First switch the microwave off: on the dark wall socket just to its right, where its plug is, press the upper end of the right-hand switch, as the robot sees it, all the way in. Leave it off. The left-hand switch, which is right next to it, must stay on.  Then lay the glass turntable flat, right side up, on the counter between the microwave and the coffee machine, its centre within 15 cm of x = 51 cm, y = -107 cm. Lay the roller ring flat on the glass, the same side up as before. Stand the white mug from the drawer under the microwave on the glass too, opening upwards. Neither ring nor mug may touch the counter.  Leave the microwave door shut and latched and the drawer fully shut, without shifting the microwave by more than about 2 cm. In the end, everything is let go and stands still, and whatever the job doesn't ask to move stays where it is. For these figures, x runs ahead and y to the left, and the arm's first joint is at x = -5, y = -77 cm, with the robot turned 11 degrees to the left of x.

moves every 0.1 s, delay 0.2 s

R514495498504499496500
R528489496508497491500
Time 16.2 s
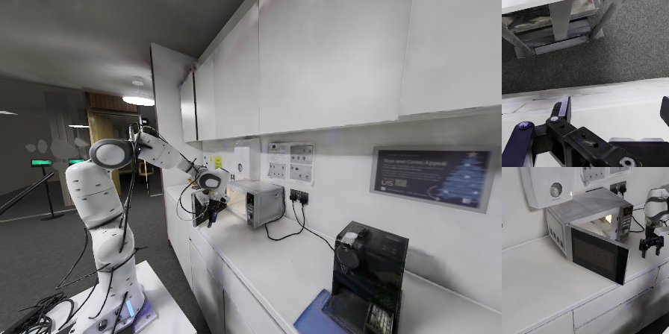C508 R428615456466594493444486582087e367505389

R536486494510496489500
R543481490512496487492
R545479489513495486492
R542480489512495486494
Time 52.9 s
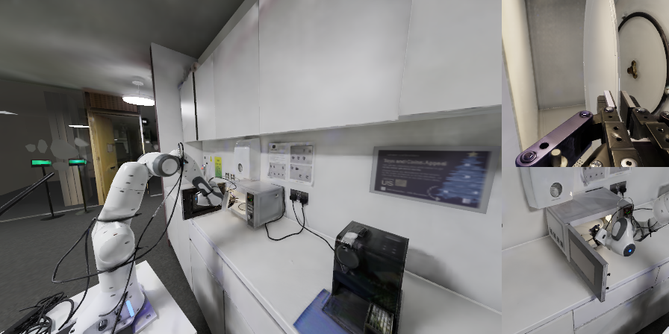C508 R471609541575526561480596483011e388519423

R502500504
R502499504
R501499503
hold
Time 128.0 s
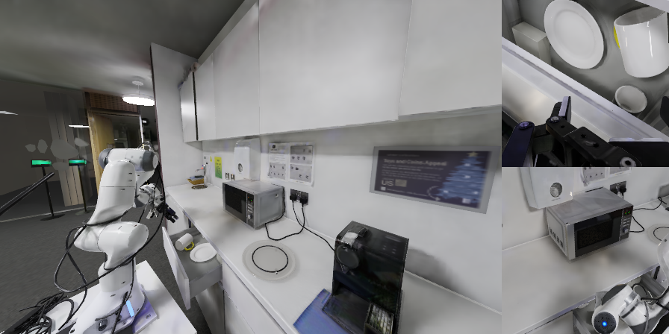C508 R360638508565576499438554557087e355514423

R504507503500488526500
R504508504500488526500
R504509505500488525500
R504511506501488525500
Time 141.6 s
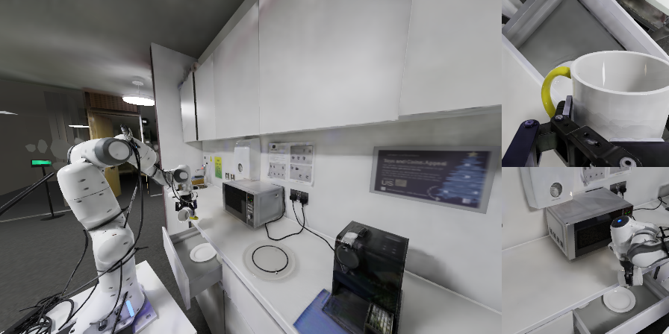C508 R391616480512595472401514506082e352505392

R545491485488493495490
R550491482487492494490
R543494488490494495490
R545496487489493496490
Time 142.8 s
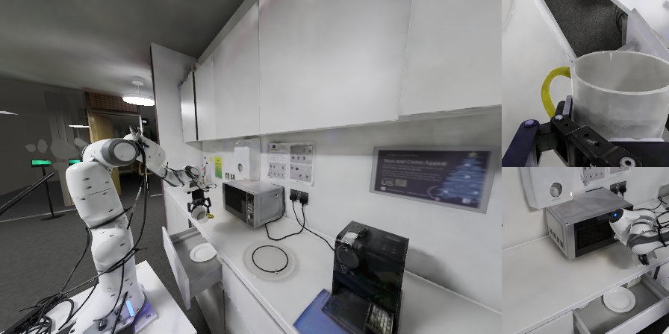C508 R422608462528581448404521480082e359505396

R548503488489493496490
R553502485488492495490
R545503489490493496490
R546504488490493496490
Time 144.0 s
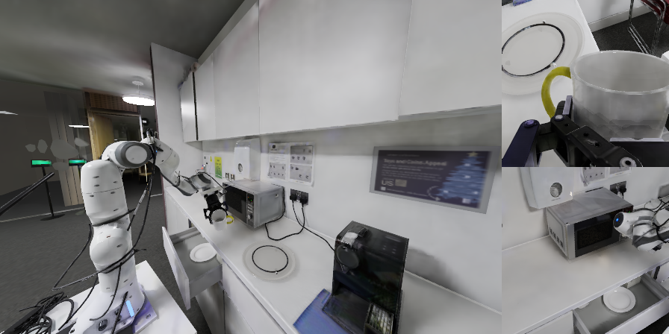C508 R454606446545560434411520458082e370507402

R548506490490491496490
R553506488489490496490
R545507492491491497490
R546509492491491497490
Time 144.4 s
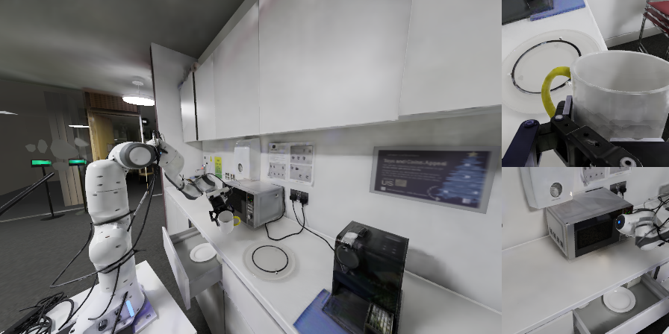C508 R465606440550552431414518452082e374508403

R549509492490490496490
R554509491489488496490
R545511494492490497490
R546512493492490498490
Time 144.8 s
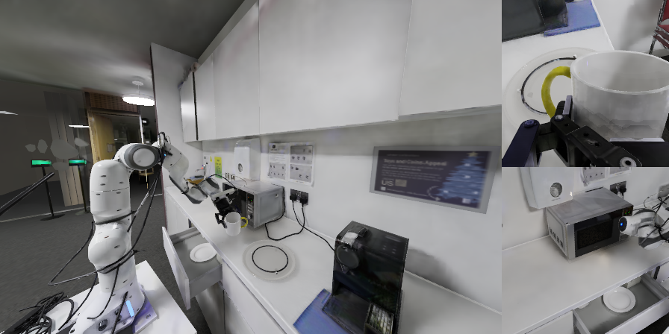C508 R476605435555543428417515446082e378509405

R548511493491489498490
R554510492490488497490
R545512495492489498490
R546514494491489498490
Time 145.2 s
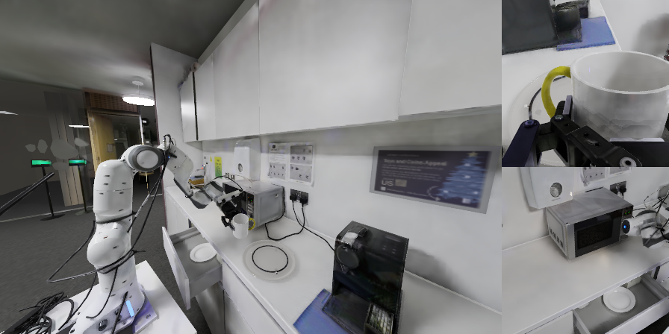C508 R487604429560535428421512440082e382510406

R548514494491489498490
R552513492489488498490
R544514495492489499490
R545518494492489499490
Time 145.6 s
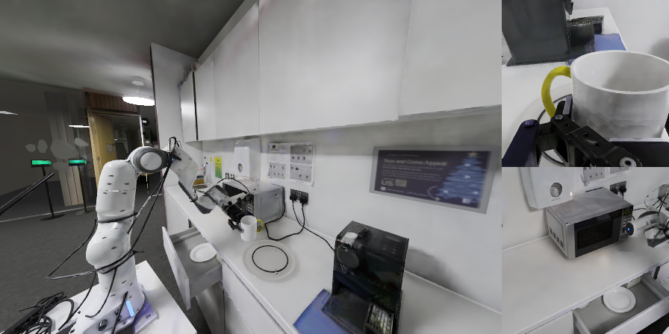C508 R498604424565526428425508435082e387512407

R546521493492489499490
R548523492491489499490
R545531491493490499490
R540536493495491500490
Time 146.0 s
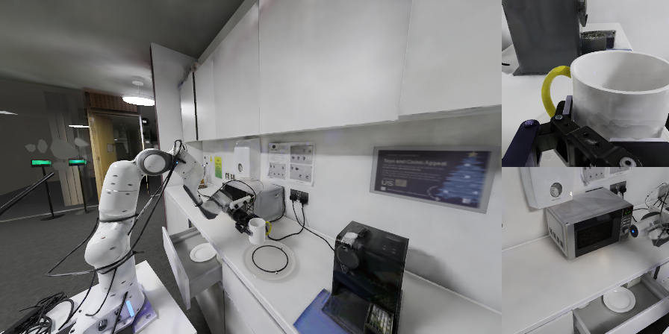C508 R509604419569518430429504430082e392514408

R534538496497492500490
R525533502499493500490e525517506
R521531504500494500490e522515505
R518529505501494500490
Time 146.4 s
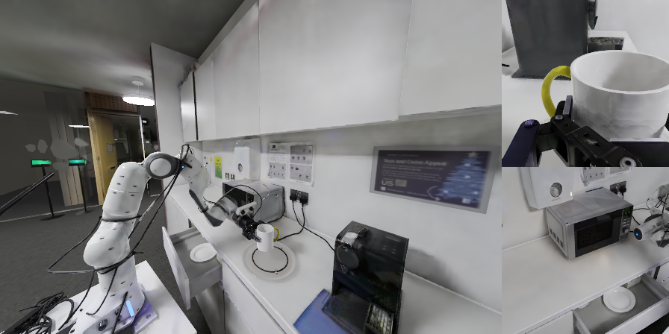C508 R518610413571514431431499428082e399518409

R516528506501494499490
R514528506502494499490
R513528507502494500490
R512527507502494500490
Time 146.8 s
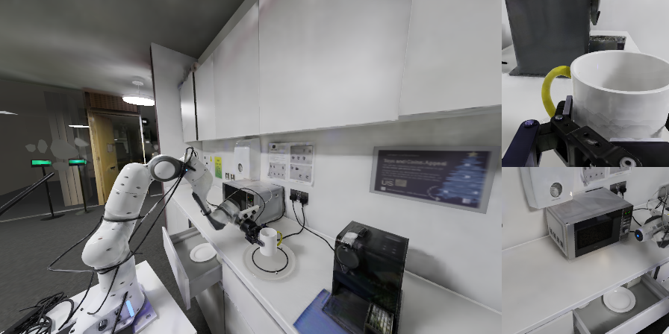C508 R521613411571513431431499428082e403521410

R512526507502493500490
R512526506502493500490
R511525506502494500490
R510523507502494500490
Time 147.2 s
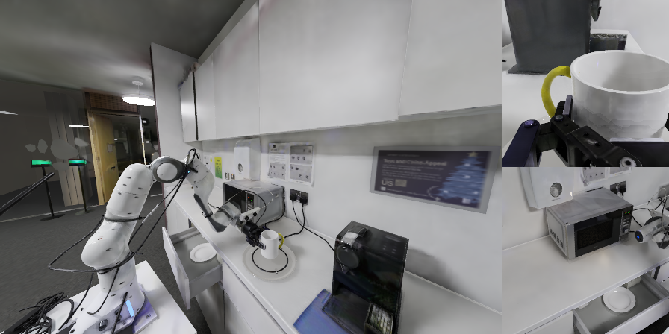C508 R522616411571513431431499428082e405522410

R509521508502494500490
R508519509502494500490
R507518509501494500490
R507518509501494500490
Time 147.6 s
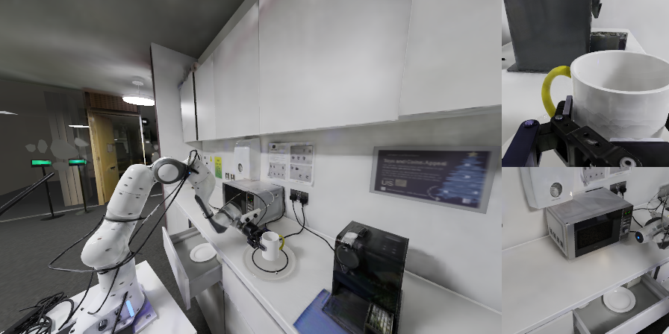C508 R523617410571513431431499428082e406523410

R506516507501495500490
R504512503501496500490
R503506501
hold
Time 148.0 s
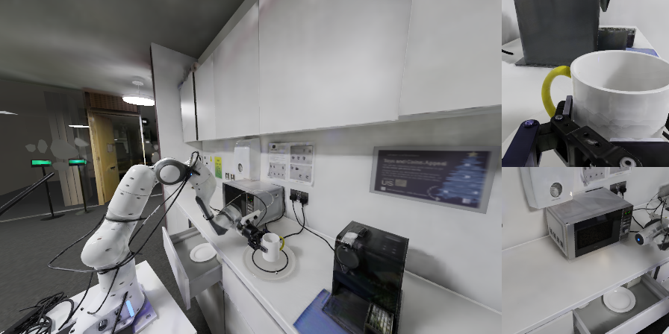C508 R524621412574514434434500425082e407524411

R501497499
R500496500
R499497500
R498498500
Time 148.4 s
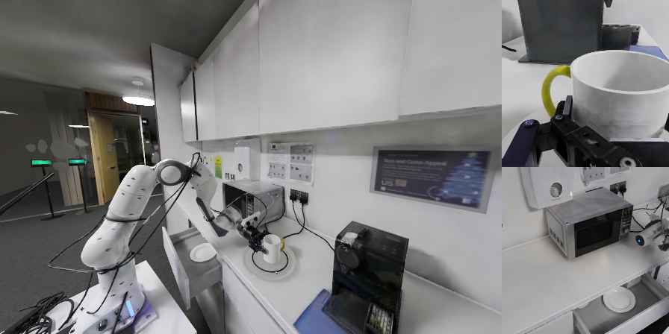C508 R525622412575514436435500424082e408525411

R498498500
R498498500
R496500500
R495502500499501501490
R495504500
R495506500
R495508499
R495510499
R495511499
R496511499
R496511500
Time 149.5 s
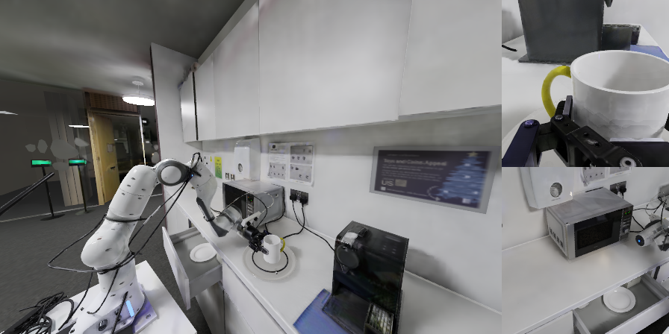C508 R525623412575514436435500424082e408525411

R497511500
R497513500
R497515500
R497517500
R497519500
R497521500
R497522500
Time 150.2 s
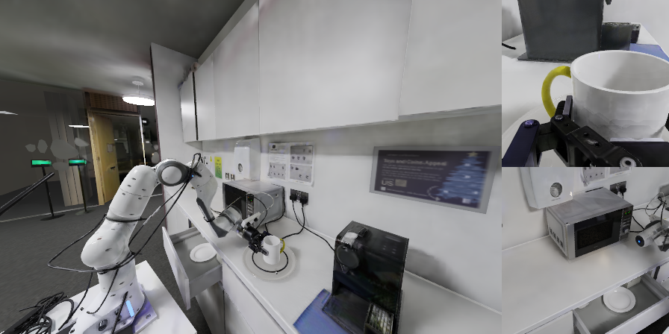C508 R525624412575514436435500424082e408526411

R500500500500500500490
hold
hold
hold
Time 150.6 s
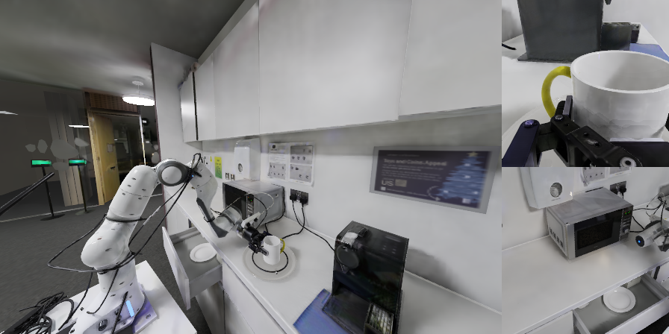C508 R525624412575514436435500424082e409526411

R500500500500500500514
R500500500500500500505
R500500500500500500505
hold
R498503500
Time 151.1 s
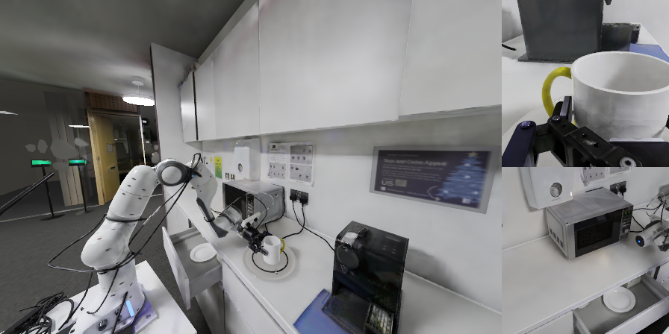C508 R525623412575514436435501424086e408526411

R498505500
R498505500
R498505500
R498505500
R498505500
R499504500
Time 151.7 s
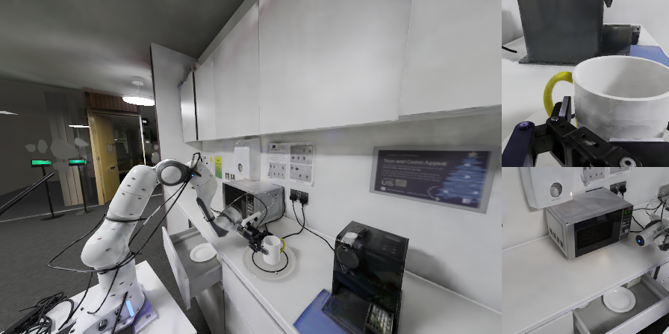C508 R526623412575514436435501424087e408525411

R491501507
R482498514
R474495521
R467491524
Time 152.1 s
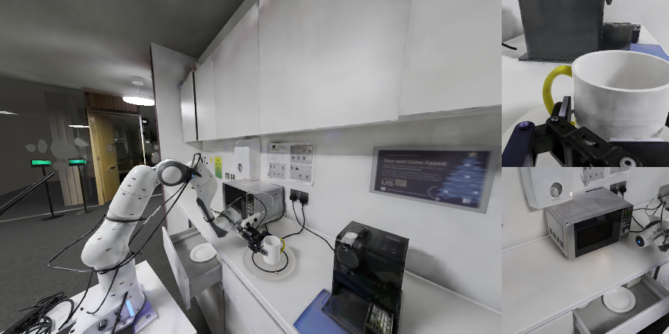C508 R525624413576514436436500424087e408525412

R461483525
R457477524502502499500
R459475519502502500500
R457475517505502501500
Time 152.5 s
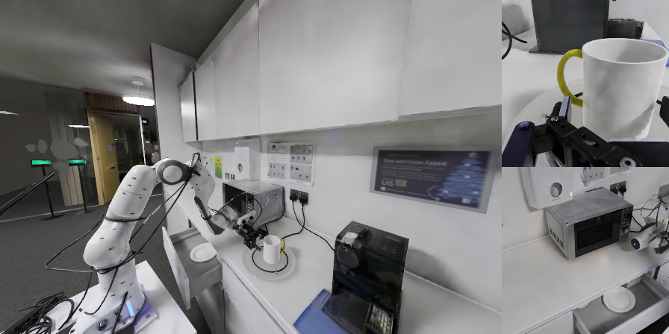C508 R518624422577515438437500422087e405524414

R455475516508501502500
R453476517511500504500
R462480512509500503500
R462481512510499504500
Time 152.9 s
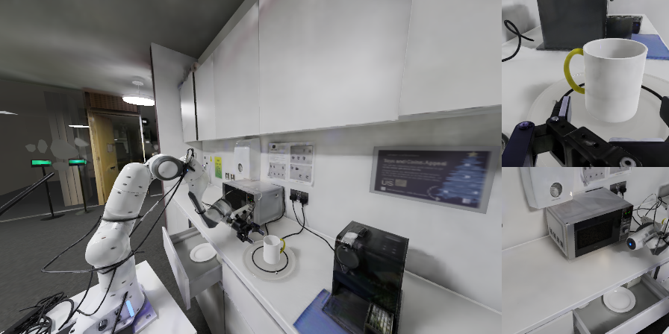C508 R509621429577519439438503422087e399520414

R460483513512498505500
R456484517514498506500
R463485513511499504500
R461483514511498504500
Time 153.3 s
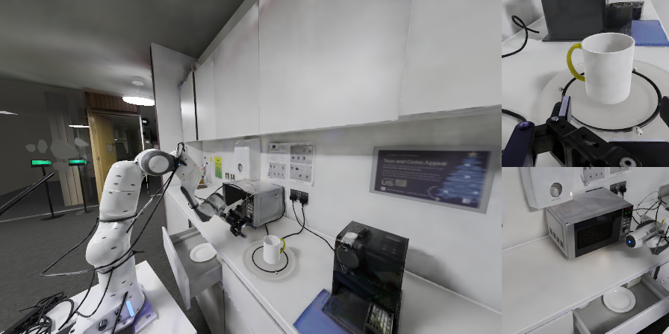C508 R499617436578529444439509421087e390514409

R459485515512498505500
R455485518514498505500
R464486512511499504500
R462485512511498504500
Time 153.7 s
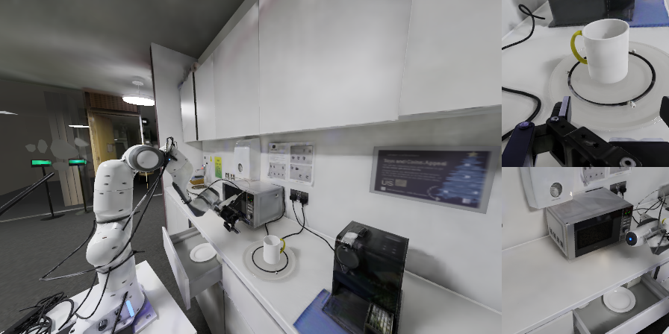C508 R489614442578538450441516421087e381510405

R459488513511498505500
R454488516512498505500
R463489511509499504500
R461489511509499504500
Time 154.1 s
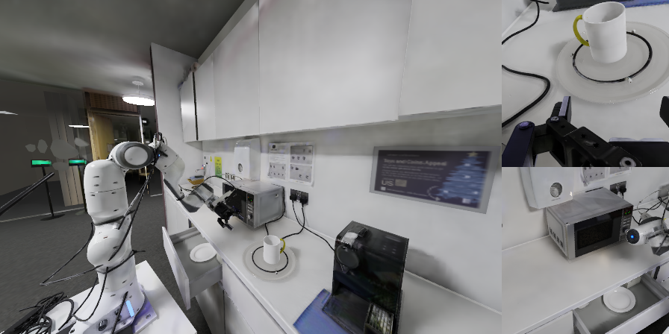C508 R479612448577547458443523421087e373507401

R459491511510499505500
R454493514512499505500
R463492510509499504500
R461493509509499504491
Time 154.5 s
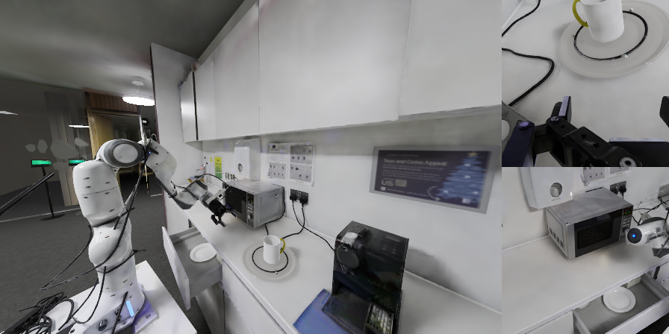C508 R468610454576554464443529423087e365505396

R458495509509500504491
R453497512510500505493
R462496508508500504500
R461497508508500504491
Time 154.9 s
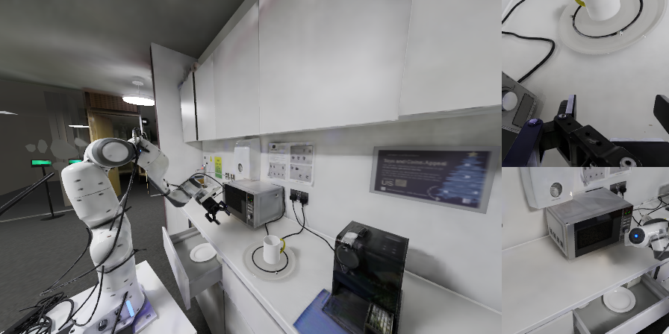C508 R458610458574561471443533425078e359505392

R459499508509501504491
R453501510510501505491
R462500507508501503500
R461501506509501503491
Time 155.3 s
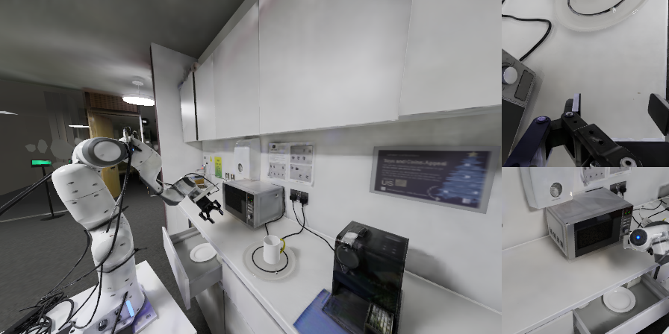C508 R447610463571566477442536427069e354505388

R459503506509502503491
R453505508510502504492
R463502506508502503500
R462503506508502503492
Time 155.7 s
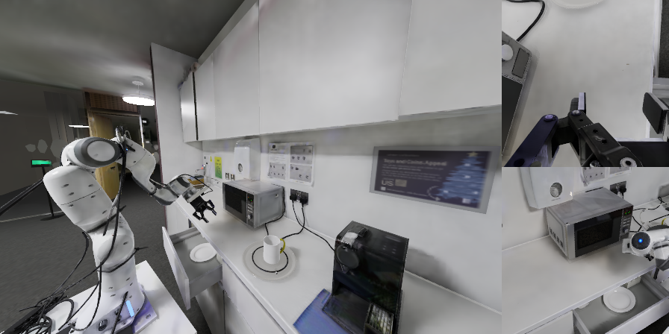C508 R435612466569571482441540430059e350505384

R460504506508502504492
R454506508509502505494
R463504505507502503500
R462504506508502503491
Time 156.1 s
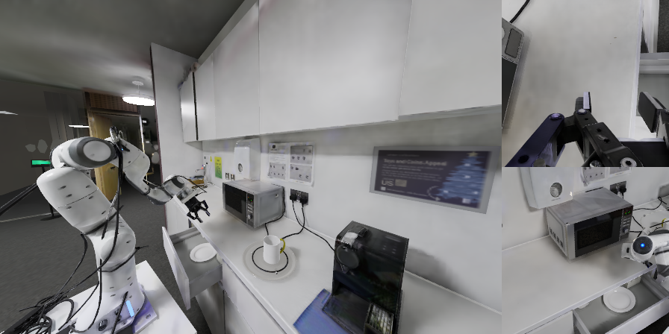C508 R424614470566574487439542433051e347505381

R460505506508503504491
R454506508509503505494
R464504506507502503500
R463504506508502503492
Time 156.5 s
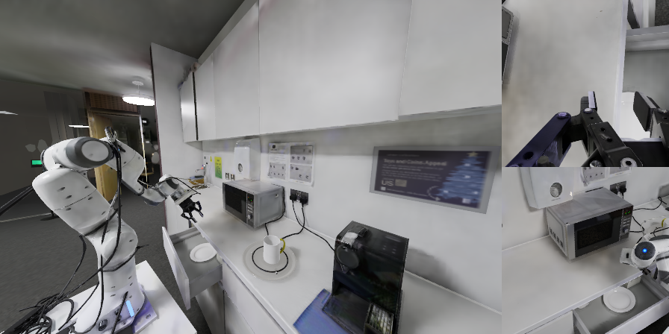C508 R415616472563577492438544435042e346506378

R460505507509502504492
R454507508509502505492
R464504505507502503500
R463505506507502503491
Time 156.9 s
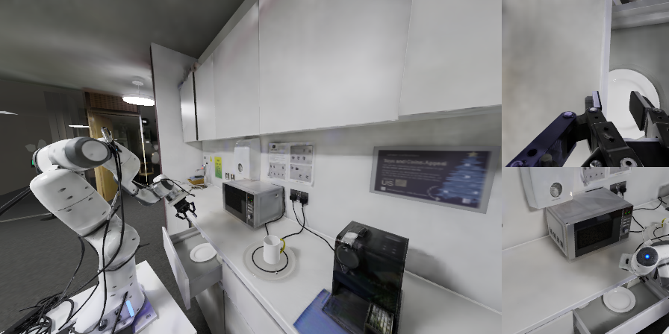C508 R402618476559581498435546439034e345506376

R461506507508502504491
R455507509509502505492
R464505506507502504500
R463505506507502504491
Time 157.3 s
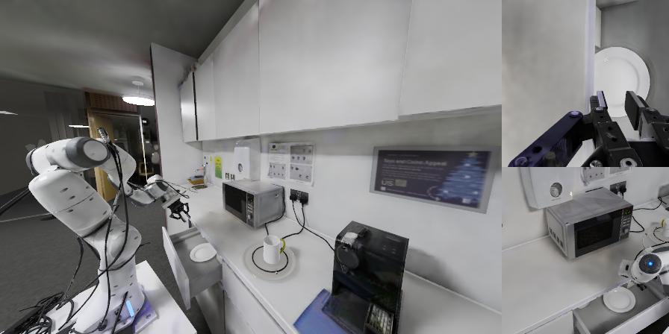C508 R391620479556583504433548443025e344506375

R461506507508503504491
R455508509509503505494
R464507506507502504500
R462509507506502505491
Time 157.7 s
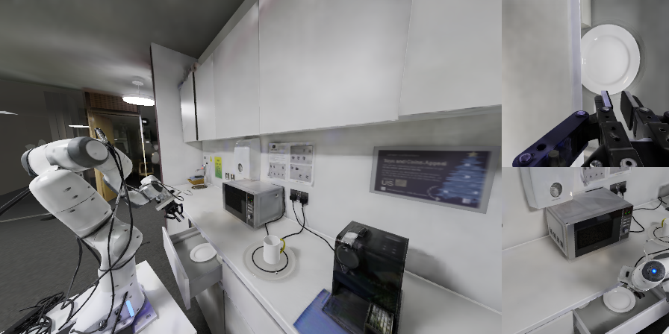C508 R380622482553584510431549447016e344507374

R460512508507502505491e502499507
R454514510507502506492
R463512507505502505500
R464517507505502504492
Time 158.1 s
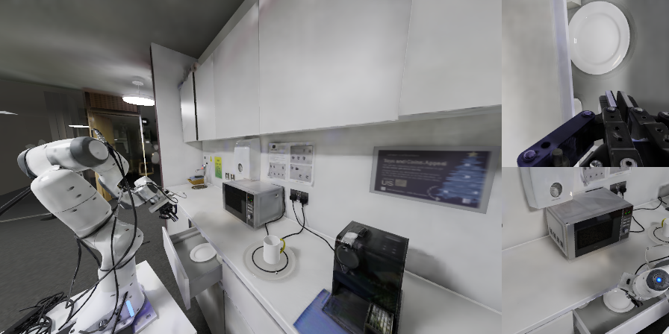C508 R369624485550585516429551451008e344507374

R464520509505502504492
R459525511505502504494
R470520510504501502500
R473524511503501502500
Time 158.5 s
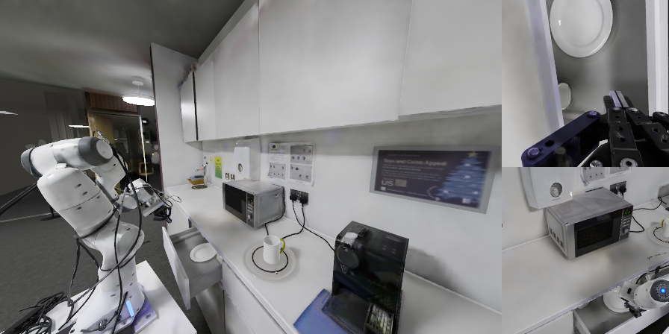C508 R360627486546586520427550454000e344506376

R474528512503502502500
R475530512503502502500
R474536511502502502500
R474541510
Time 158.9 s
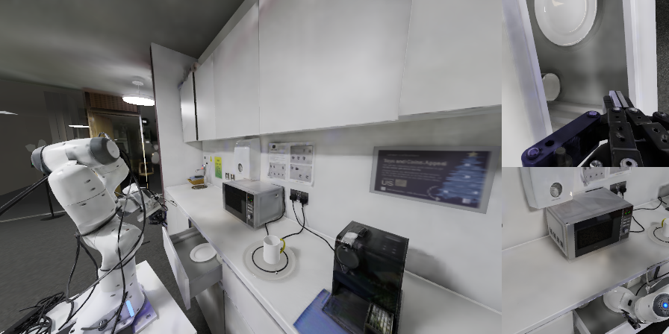C508 R351634487545586524426551456000e344506382

R476539510500501503500
R477542509499502503500
R479541510499502502500
R481539510
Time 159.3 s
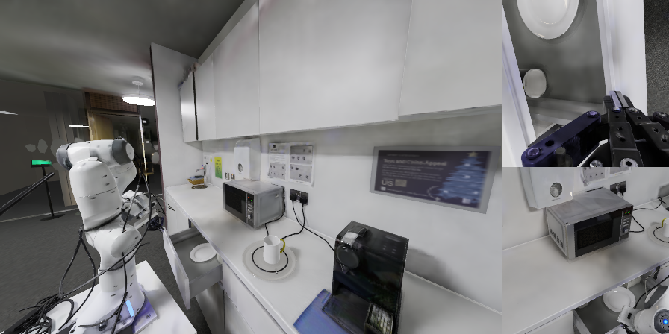C508 R344646488544586526426551456000e349506398

R485529510499503501500
R486524509
R488519510
R490516509
